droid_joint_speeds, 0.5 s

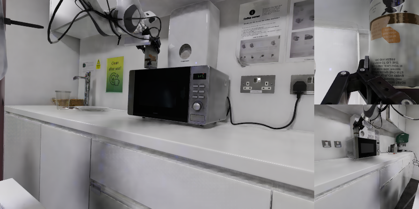R joints -27 1 39 -111 1 172 0, 733 155 362, 85 18 -50, -20 98 1, 73. Camera -45 -454 115, 81 58 -4, 58 -81 5

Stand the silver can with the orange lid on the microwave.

[0.01, 0.00, -0.01, 0.00, 0.00, 0.00, 0.00, 0.63]
